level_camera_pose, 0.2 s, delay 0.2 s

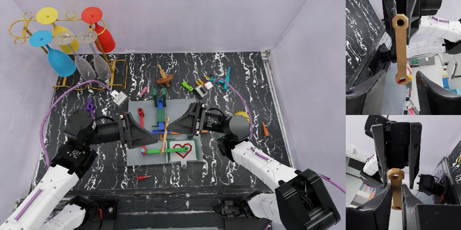R 1 537 176, -97 -20 12, -15 93 33, 14. L -51 541 142, 97 10 21, 17 -92 -36, 43. Camera 839, 1 93 37, 100 -1 0
R500634294403480512485593533014 L487635286597510521517408464043

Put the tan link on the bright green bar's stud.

R500634294403480512485593533000 L493635287598510517516408465043
